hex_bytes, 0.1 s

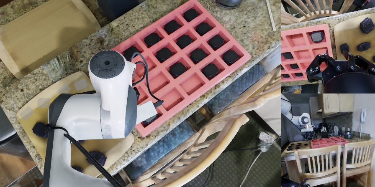R -69 774 237, -2 100 3, -89 0 -46, 66. Camera 848, 0 94 35, 100 0 0

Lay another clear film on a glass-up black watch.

79E8A480480B80485D439
